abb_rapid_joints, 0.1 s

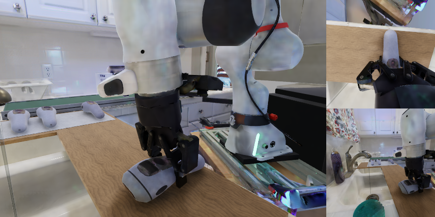R joints 41 2 -3 -142 1 135 6, 333 267 33, -15 -9 -98, -51 86 0, 61. Camera 400 591 237, -16 -96 -22, -99 17 0
MoveAbsJ [40.9,2.5,-2.9,-141.9,1.4,134.9,5.8], vmax, fine, tool0;
g_MoveTo 61.1;

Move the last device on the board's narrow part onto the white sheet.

MoveAbsJ [40.5,-3.7,-4.3,-139.5,0.6,126.6,5.7], vmax, fine, tool0;
g_MoveTo 21.0;
